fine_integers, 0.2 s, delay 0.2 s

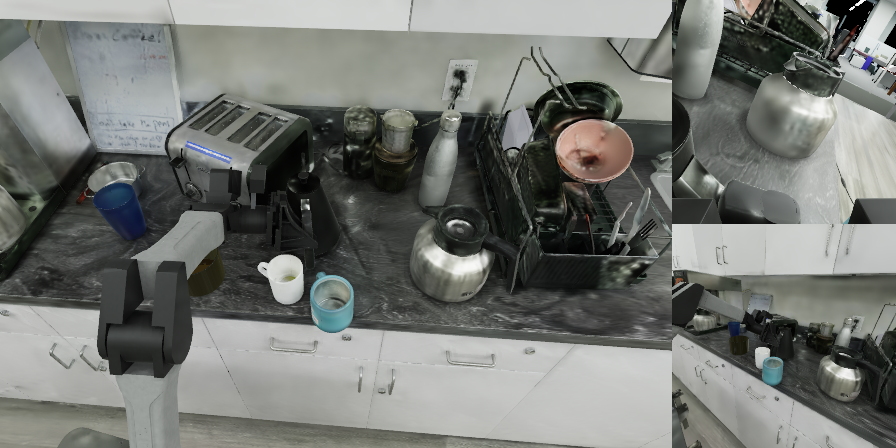R 494 -77 304, 31 -94 -14, -86 -34 39, 25. Camera -2 -255 944, 65 16 -74, 24 -97 0
49449,-7729,30397,16757,-7630,10771,2531

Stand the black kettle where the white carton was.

49824,-7829,30710,17026,-7435,10669,0
